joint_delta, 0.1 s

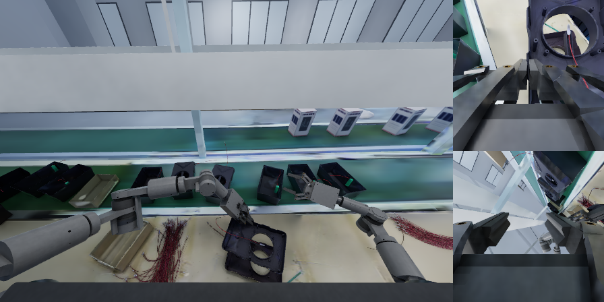R joints 90 -80 -61 -76 108 75 43, 559 -288 329, 49 87 -1, -67 36 -65, 60. L joints 36 94 -25 -68 -67 57 40, 442 -106 169, -16 -57 -81, -92 37 -8, 3. Torso joints 147. Base. Camera 105 1 901, 77 1 -64, 0 -100 -1

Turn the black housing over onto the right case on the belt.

R499500500500500502500499 L526447454440465457594497 B500500500
